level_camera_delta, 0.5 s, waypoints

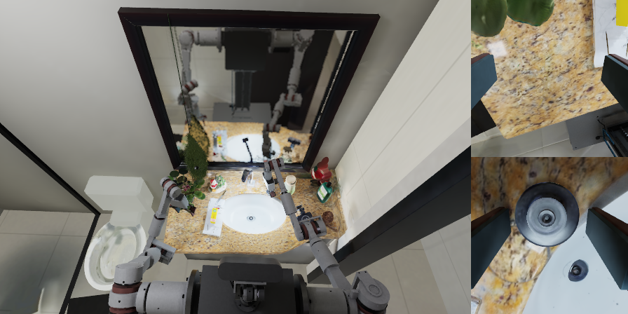R 216 1384 703, 16 98 5, 31 0 -95, 59. L -252 1274 521, 13 99 -4, 95 -14 -29, 77. Camera 1395, 0 82 57, 100 -1 0

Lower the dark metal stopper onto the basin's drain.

R499497503501500500473 L500500500500500500501
